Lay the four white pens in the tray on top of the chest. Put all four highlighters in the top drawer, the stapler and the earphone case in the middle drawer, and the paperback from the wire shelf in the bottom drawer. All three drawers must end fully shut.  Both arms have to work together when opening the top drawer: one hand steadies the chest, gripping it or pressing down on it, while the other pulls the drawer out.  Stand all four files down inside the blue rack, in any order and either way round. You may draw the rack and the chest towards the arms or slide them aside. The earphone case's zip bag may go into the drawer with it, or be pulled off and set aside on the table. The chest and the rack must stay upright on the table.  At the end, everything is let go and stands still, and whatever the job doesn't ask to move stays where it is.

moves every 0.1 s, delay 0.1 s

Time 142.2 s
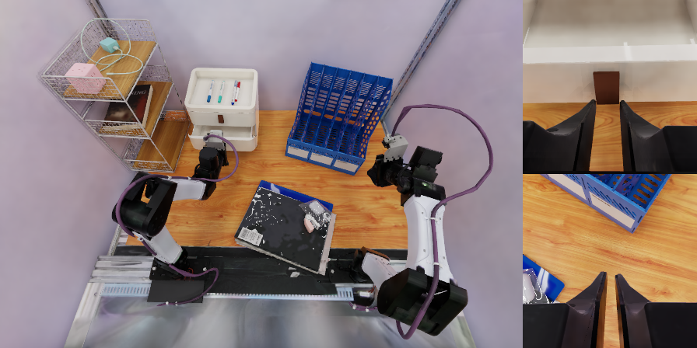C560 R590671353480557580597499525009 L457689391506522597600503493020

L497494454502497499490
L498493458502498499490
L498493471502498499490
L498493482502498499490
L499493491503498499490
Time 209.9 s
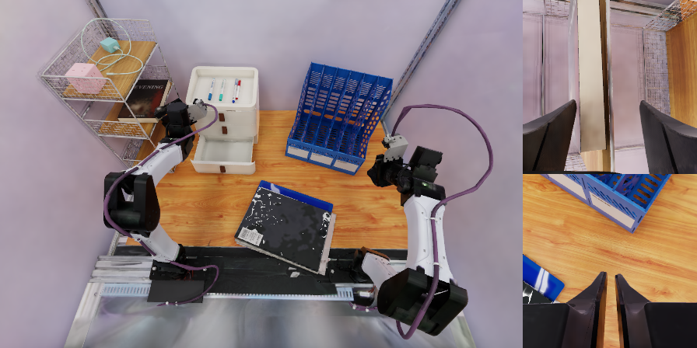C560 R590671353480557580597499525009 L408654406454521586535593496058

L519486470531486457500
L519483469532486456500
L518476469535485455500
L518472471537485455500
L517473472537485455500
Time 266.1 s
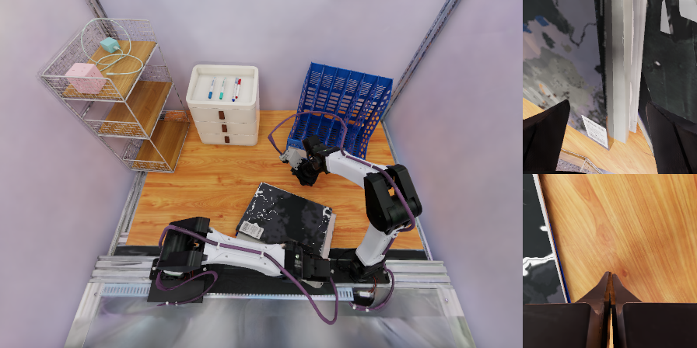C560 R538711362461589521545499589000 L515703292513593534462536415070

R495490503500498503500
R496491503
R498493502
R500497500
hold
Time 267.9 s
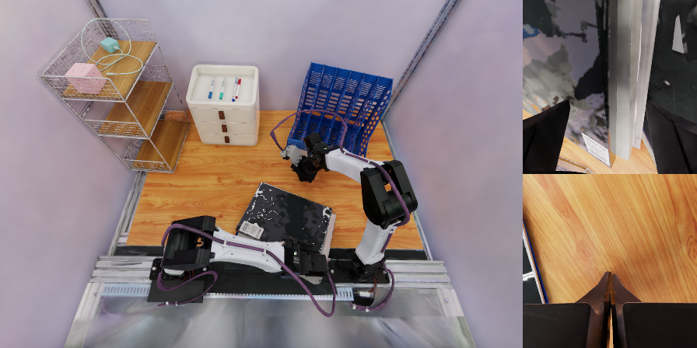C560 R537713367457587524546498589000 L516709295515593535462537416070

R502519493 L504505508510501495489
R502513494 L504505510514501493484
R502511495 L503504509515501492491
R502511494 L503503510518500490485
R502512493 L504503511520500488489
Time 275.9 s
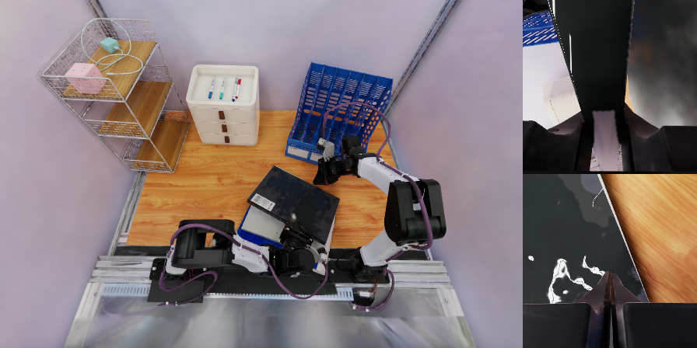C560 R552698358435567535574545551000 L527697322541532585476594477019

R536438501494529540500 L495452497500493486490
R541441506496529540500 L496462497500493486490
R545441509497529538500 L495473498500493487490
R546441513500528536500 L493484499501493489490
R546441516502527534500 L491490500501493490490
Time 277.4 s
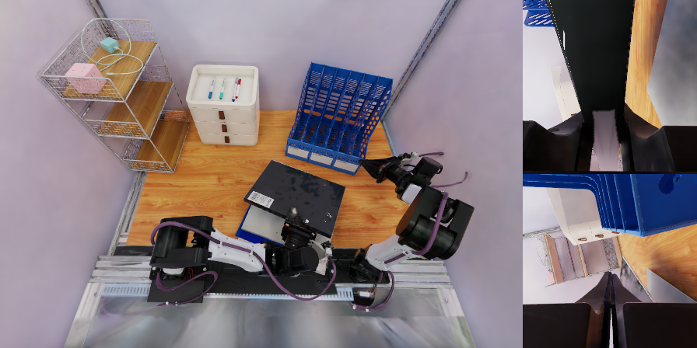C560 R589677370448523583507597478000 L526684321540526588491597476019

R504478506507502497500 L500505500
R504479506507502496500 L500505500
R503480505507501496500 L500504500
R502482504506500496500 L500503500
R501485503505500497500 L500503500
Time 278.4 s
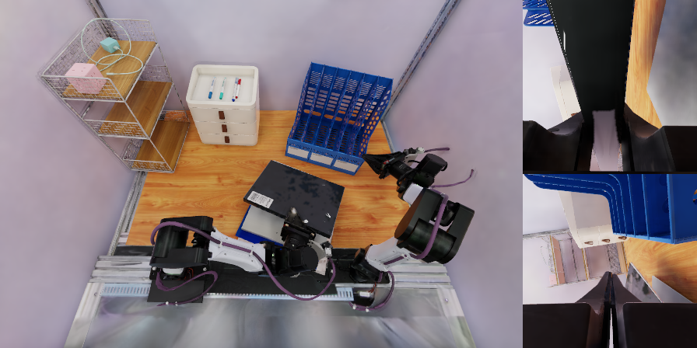C560 R590671372451519585509598484000 L526684321539526588490597476019

R499502500 L501502500
R499503499 L501502500
R499502499 L501502500
R499502499
R499502499
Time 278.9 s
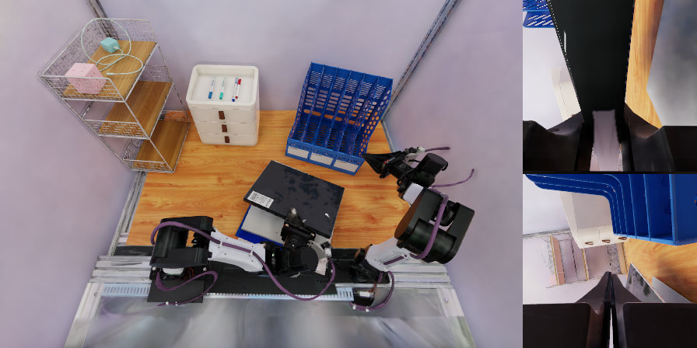C560 R590671372451519585509598484000 L526684321540526588489596476019

R499502499
hold
hold
L495489498496496489490
L491477497491493478490
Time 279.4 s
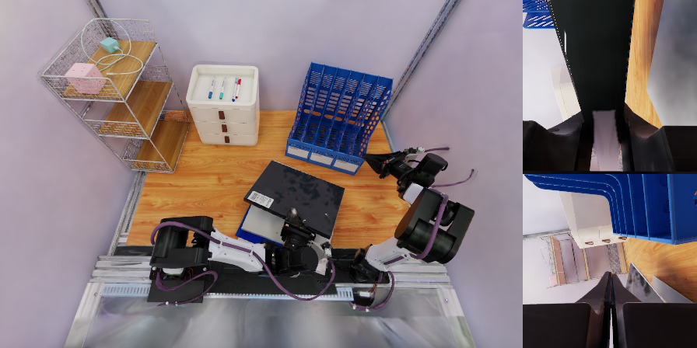C560 R590672372451519585509598483000 L526685321540527588489596476019

L489460497488491467490
L489443498487490458490
L492431502487490452490
L494430507488490451490
L496433515489491451490
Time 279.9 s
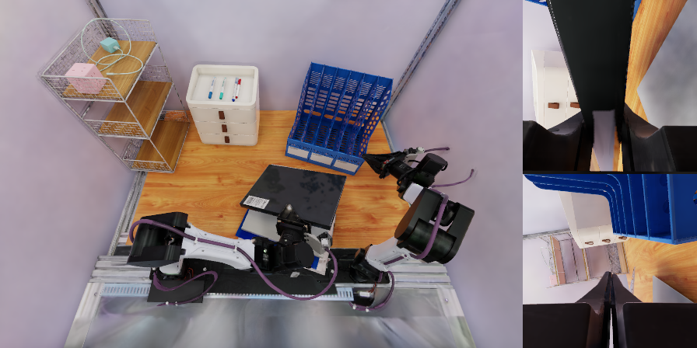C560 R590672372451519585509598483000 L523673320542524588521591465019

L497435522489491451490
L497436531490492450490
L501433535490494447490
L503430538492497444490
L505428541493498442490
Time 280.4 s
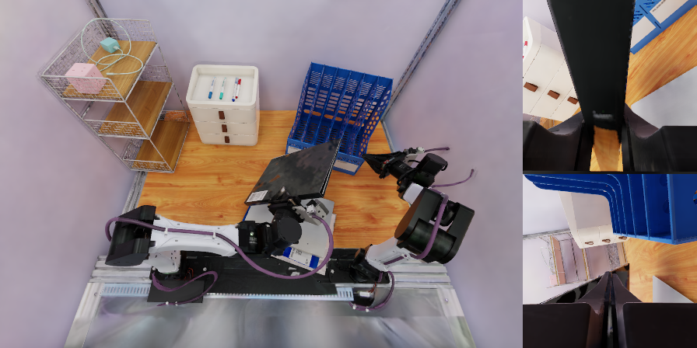C560 R590672372451519585509598483000 L518656332538514591566565463019

L505426545495501442490
L504424549498502441490
L502428549500503446490
L499430548502502451490
L504439529504504462490
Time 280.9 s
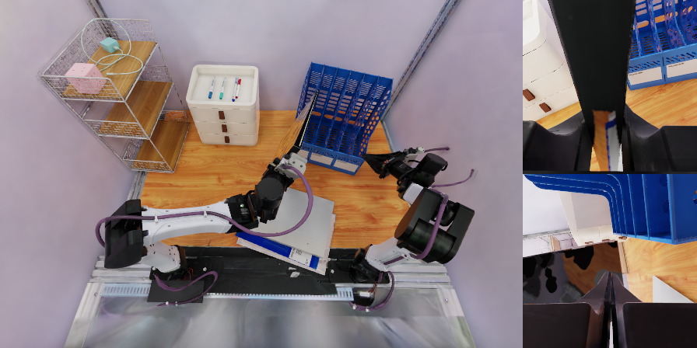C560 R590672372451519585509598483000 L513644353531502595591526469019

L510448512505507470490
L515458499505508477490
L517463495505509481490
L515464495505508483490
L514464495505507483490
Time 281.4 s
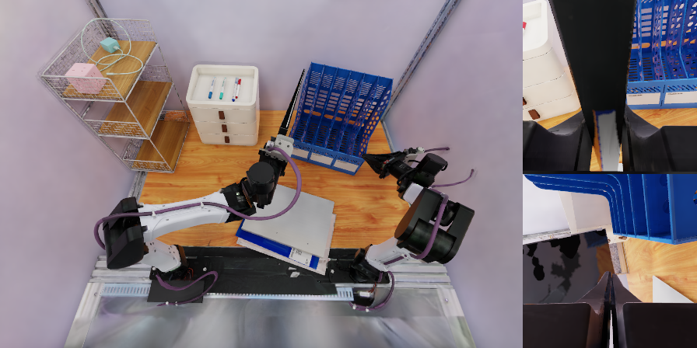C560 R590672372451519585509598483000 L513640358530498595594515470019

L512466496505507484490
L509471497504505487490
L505480497503503491490
L502489498502501496490
L499495499
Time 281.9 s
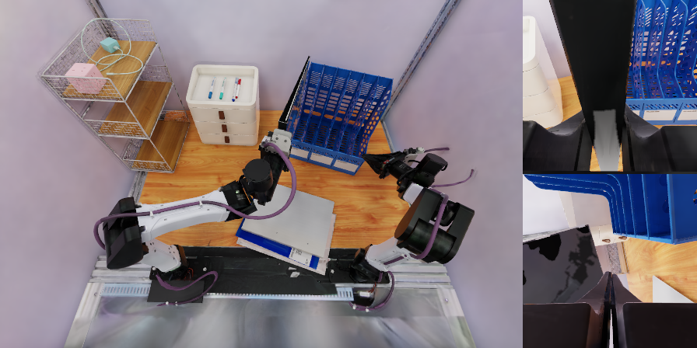C560 R590672372451519585509598483000 L516632357535490593594504465019

L498499500
L498501500
L498501500
L498501500
L498501500
L498501500
L498501500
hold
L498501500
hold
L504502512500501501490
L510503524
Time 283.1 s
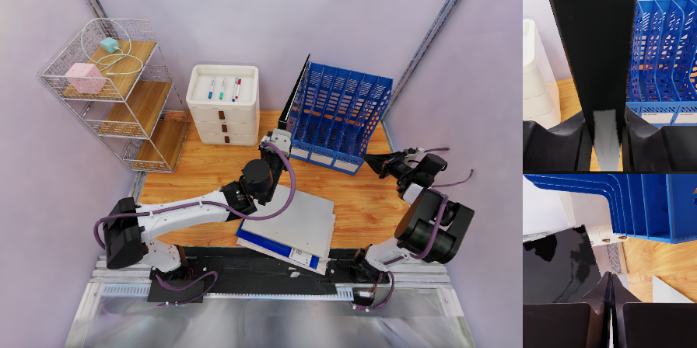C560 R590672372451519585509598483000 L516631357535489593594503465019

L515504536
L520508545498501502490
L523516548497502503490
L526521547496503504490
L526521546496503503490
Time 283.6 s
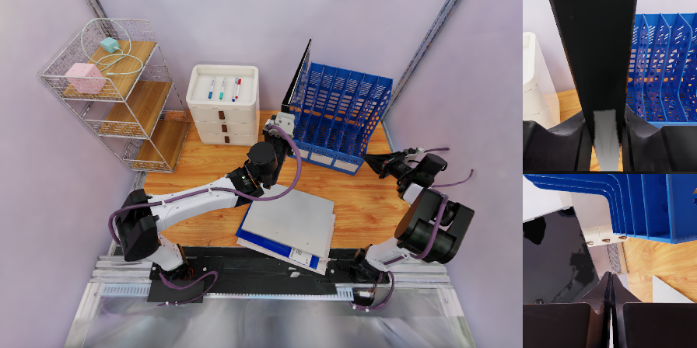C560 R590672372451519585509598483000 L519628369534487593594503467019

L525520546496503503490
L524519546496503502490
L523519547495503502490
L522519547495502502490
L522519547495502502490
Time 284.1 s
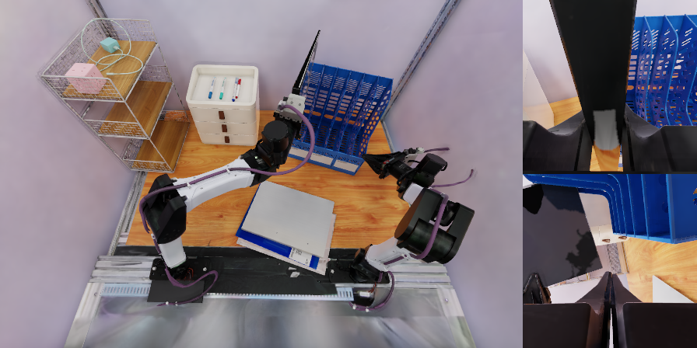C560 R590672372451519585509598483000 L527629387535489593594504466019

L520521547495502502490
L520522546495502502490
L518521545496502501490
L517518544497501499490
L513523535499501498490
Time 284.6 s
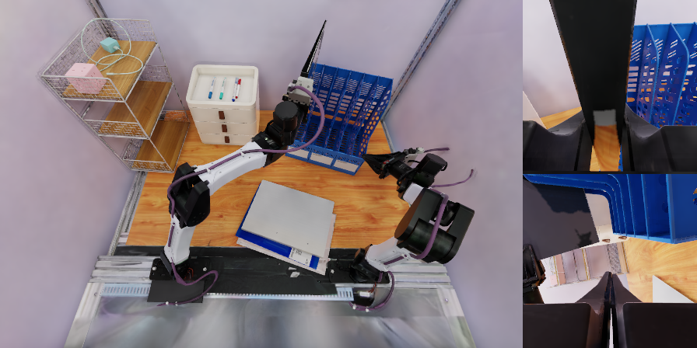C560 R590672372451519585509598483000 L533630402535490593594505465019

L510528526500501497490
L505538516
L504541512500501496490
L502548509499500497490
L501555510498500498490
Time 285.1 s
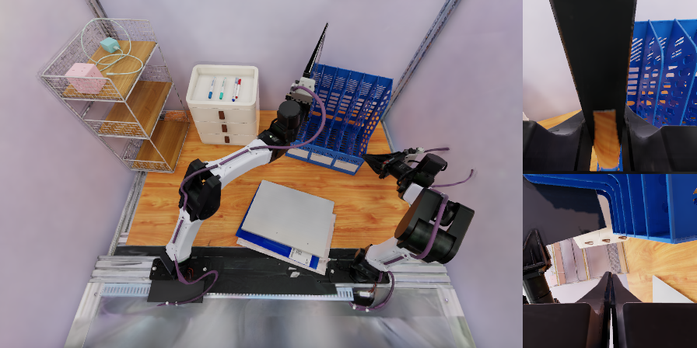C560 R590672372451519585509598483000 L536637408536490593593504464019

L501560511496500499490
L501564512494500500490
L501563513492500501490
L500562513491500501490
L500559514491499501490
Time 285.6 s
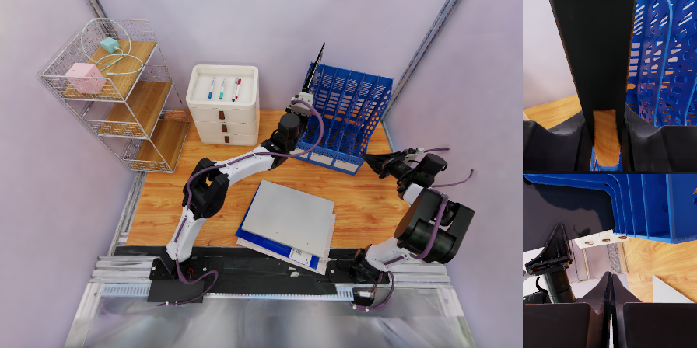C560 R590672372450519585509598483000 L537654409537495593593505464019

L500558515491499501490
L499554513492499501490
L498548512494499500490
L497541510495499500490
L496537509496499499490
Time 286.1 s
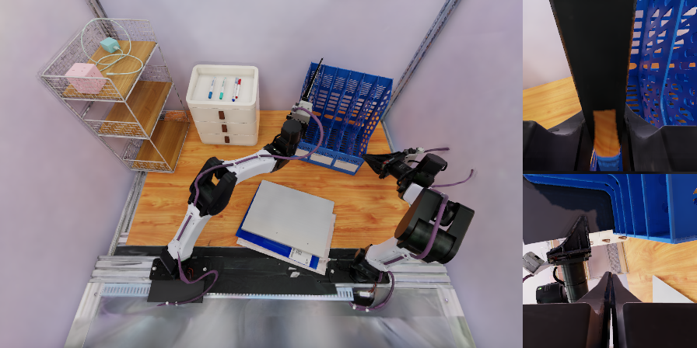C560 R590672372451519585509598483000 L538666411537502593593505463019

L496531508496499499490
L495528507497499499490
L495525507497498498490
L495522507498498498490
L494522507498498498490
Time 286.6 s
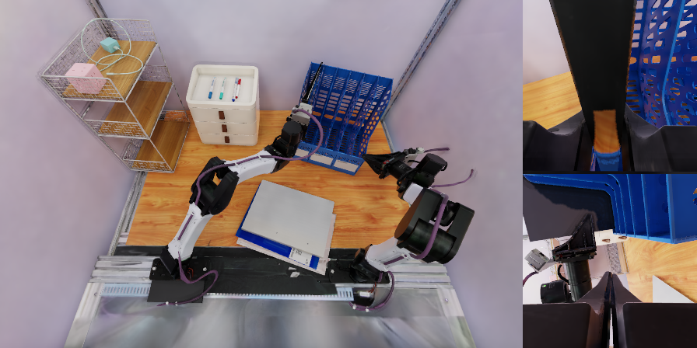C560 R590672372451519585509598483000 L538669411537503593593505463019

L494522507498498499490
L494521506498498499490
L495518504
L497510501
L499510499
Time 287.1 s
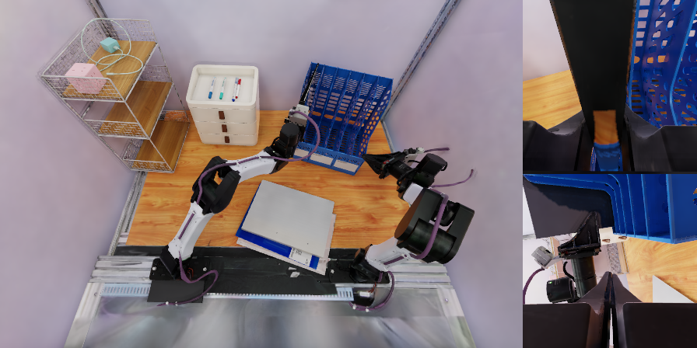C560 R590672372450519585509598483000 L537672413536502593593502464019

L500510499497500502490
L500509499497500503490
L500509499497500503490
L500510499497500503490
L500509499497500503490
L500509499498500503490
L500509499498500503490
L500509499498500502490
L500509499498500502490
L500508499498500502490
L500508499498500502490
L500508499498500502490
L500508499498500502490
L500508499498500502490
L500508499498500502490
L500508499498500502490
L500508500498500502490
L499508500498500502490
L499507500498500502490
L500507500498500502490
L500507499
L500507499
L500507500
L499507500
L499506500
L500505500
L500505500
L500505499
L500505500
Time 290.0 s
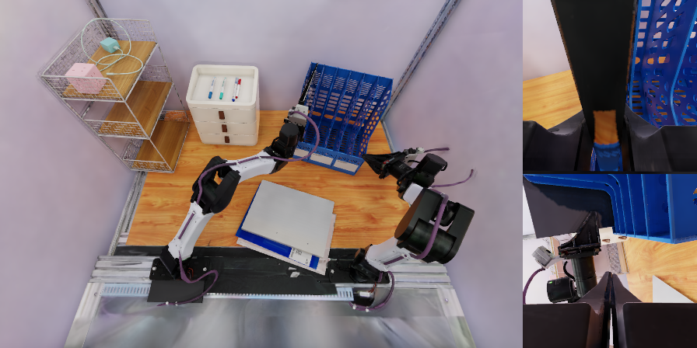C560 R590672372450519585509598483000 L537672413536502593593502464019

L500505500
L500505500
L500505500
L500502500500500501516
L500499500500500500516
L494496486501500500515
L490476474506500494500
L485458464508499492467
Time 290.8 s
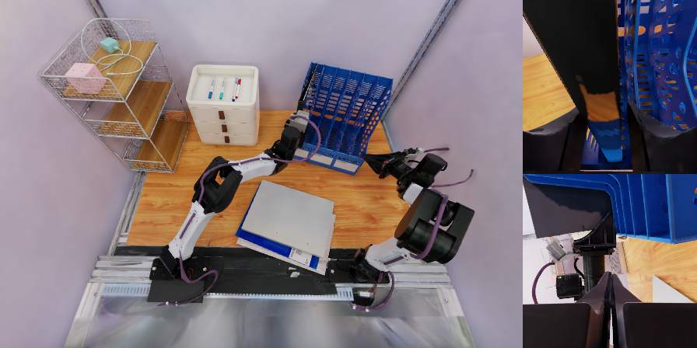C560 R590672372450519585509598483000 L535682410536512593593506463034

L482461457506499496467
L483466458502501502479
L484473458498502508480
R492506487501492493500 L479475444493505517480
R484512473502484486500 L473477429489507525480
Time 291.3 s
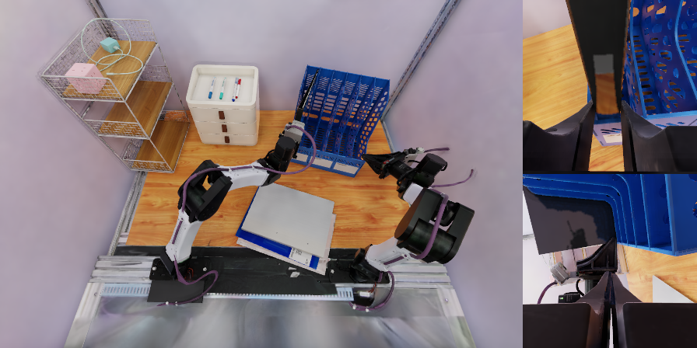C560 R590672371450520585510598483000 L529682395536522591592509462021

R478511467504479481500 L468474416487510530490
R476506468506476480500 L467471410487513533490
R477502475509475479500 L469469412488514532490
R475503478509474478500 L468466416490515531478
R471506481510472476500 L464466421490514530478
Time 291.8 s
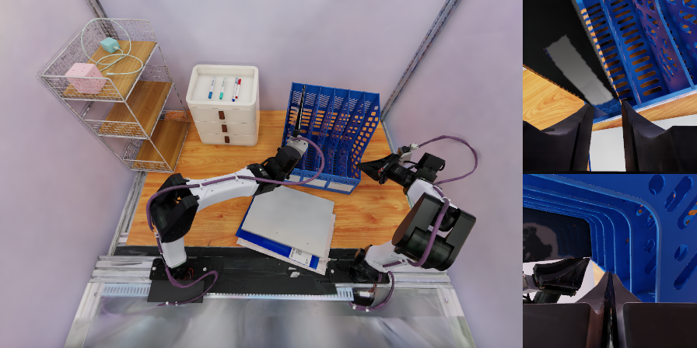C560 R584676363439529574536593493000 L520681366533553578581527448012

R470509483510471475500 L466458429492511524500
R467514489511469471500 L478452435494510518500
R466521494511469467500 L488452435494511515500
R500500500500500500500 L500500500500500500500
R500500500500500500500 L500500500500500500500
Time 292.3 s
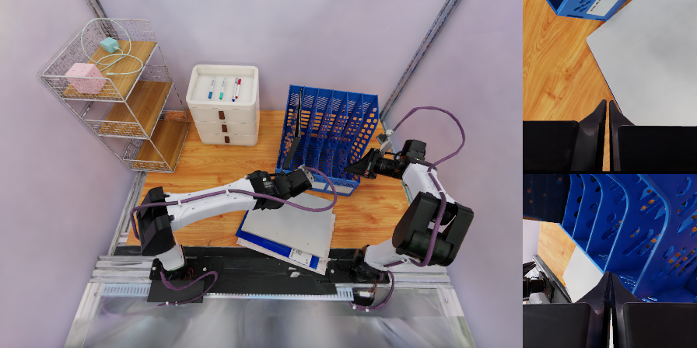C560 R571678360427541555561575526000 L508678335517579559553543427000

R509497501498505505500 L503504515502497495500
R497496500 L514487506504501492500
R494495500 L524476504506502486500
R498495500 L525474506507502485500
R499495500 L525474508507502484500
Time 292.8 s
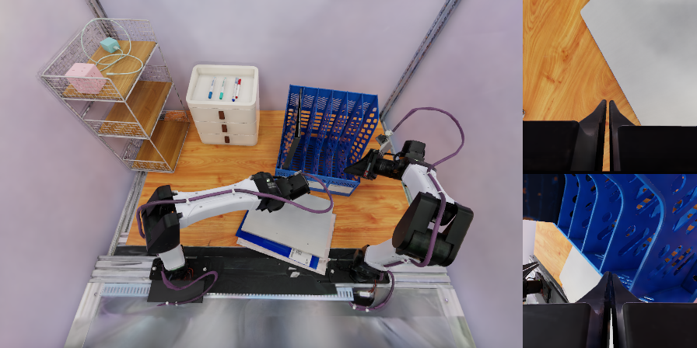C560 R573679360429541557561576523000 L502685335505583555550545426000

R499495500 L526473508507501484500
R499495500 L526474508507501484500
R499496500 L525474508507501484500
R499496500 L522477508507501486500
R499497500 L517484508505500489500
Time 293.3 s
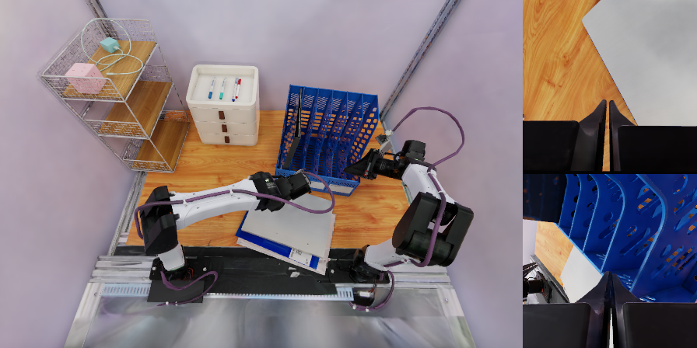C560 R573678360428540557561576523000 L505681336512581558553544427000

L513492506504500493500
L508499505502500497500
L504503503
L501504501
L499504501
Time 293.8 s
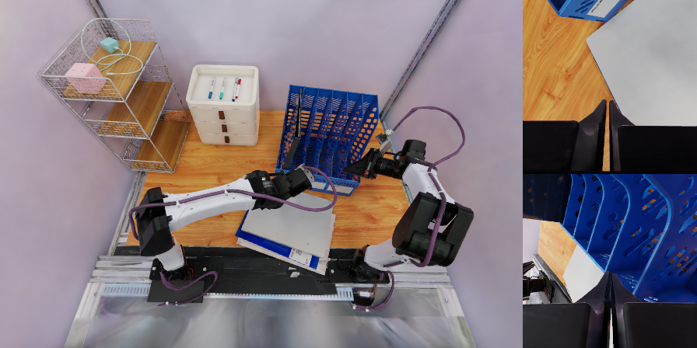C560 R572677360427539556560576524000 L509678337518578560556542429000

L498505500
L498505500
R499498483498499501500 L521503510507490485540
R498495466496498501500 L543502520514480467540
R498490452496498502500 L555505525518473457540
R499484445498498501500 L555510525518470453540
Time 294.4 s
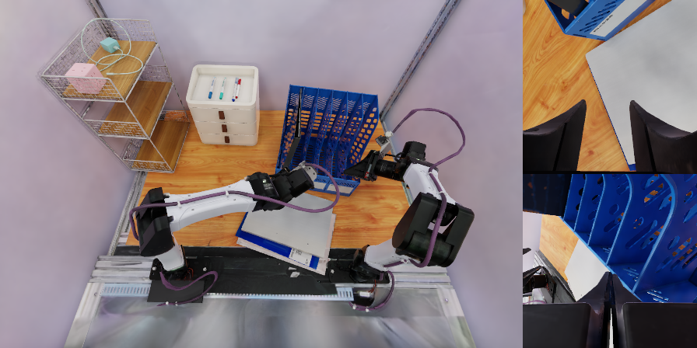C560 R573677355427540555559577522000 L517677341526567570570536439042

R505483450501499500500 L552511525518469453539
R510485457502501500500 L548508525518469453526
R507491471 L541508524517471457500
R502493482 L533510523516473461500
R495495489 L520511527511481476500
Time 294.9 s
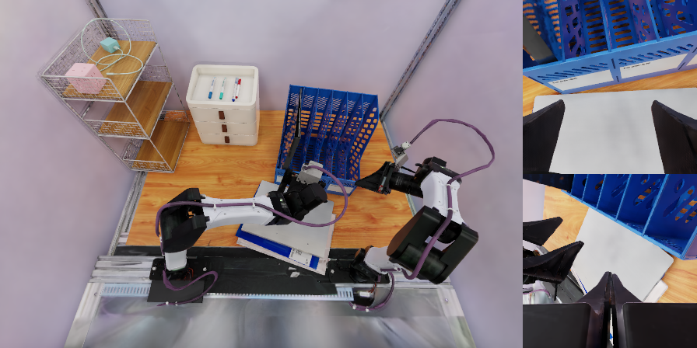C560 R578673342429540558561576522000 L536683349526537589595507470080

R494495493 L510511532506489489500
R496496495 L504505532502494495500
R496496496 L504496533501496496500
R497496497 L504493531501498496500
R498497498 L506496526501501498500
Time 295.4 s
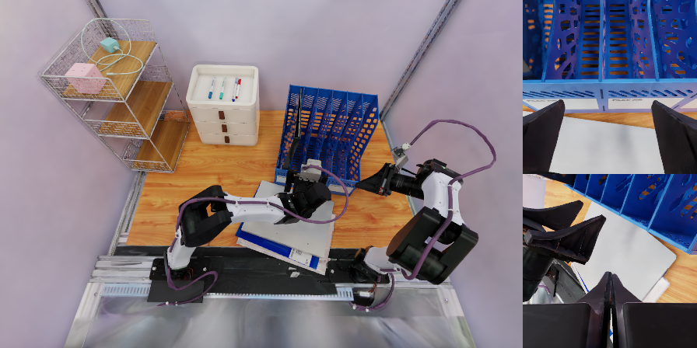C560 R577672341428540557561576524000 L539686357520530593598500479080

L506502527500505499500
L505503533500507499500
L504501541500507498500
L503500545500507498500
L505499544500508498500
